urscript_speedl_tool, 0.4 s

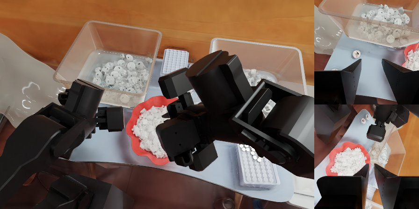R 21 381 182, -54 74 40, -34 -62 70, 10. L -186 500 249, -10 79 61, 99 6 9, 40. Camera 636, 0 87 49, 100 1 0

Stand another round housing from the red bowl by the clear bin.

speedl(in_tool([-0.306, -0.178, 0.269, 0.42, -0.92, -0.57]), a=5) # right
rq_move(224) # right
speedl(in_tool([0.000, 0.000, 0.000, 0.00, 0.00, 0.00]), a=5) # left
rq_move(135) # left
